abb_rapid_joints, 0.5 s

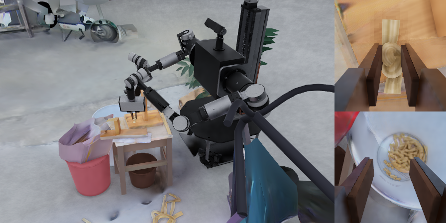R joints 160 -88 -126 -88 32 119 38, 557 -166 469, 45 6 -89, 12 -99 0, 30. L joints -155 -103 137 -67 -57 106 48, 566 71 516, -11 -29 -95, -93 36 0, 15. Camera 868 1477 1529, -28 -78 -56, -94 34 0
T_ROB_R: MoveAbsJ [160.2,-87.9,-126.2,-87.8,32.4,118.6,38.4], vmax, fine, tool0;
T_ROB_R: g_MoveTo 29.8;
T_ROB_L: MoveAbsJ [-154.7,-103.3,137.0,-66.8,-57.2,106.4,47.9], vmax, fine, tool0;
T_ROB_L: g_MoveTo 14.7;

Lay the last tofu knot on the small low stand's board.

T_ROB_R: g_MoveTo 29.9;
T_ROB_L: MoveAbsJ [-151.2,-100.2,136.3,-76.5,-53.3,107.1,29.8], vmax, fine, tool0;
T_ROB_L: g_MoveTo 13.9;
